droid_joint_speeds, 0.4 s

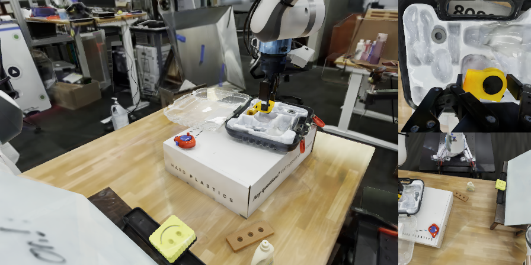R joints -11 18 -21 -120 9 136 -40, 498 -301 200, 0 0 -100, -5 100 0, 66. Camera 276 455 538, 47 -73 -50, -85 -53 -3

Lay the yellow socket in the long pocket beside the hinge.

[0.00, 0.00, 0.00, 0.00, 0.00, 0.00, 0.00, 0.70]
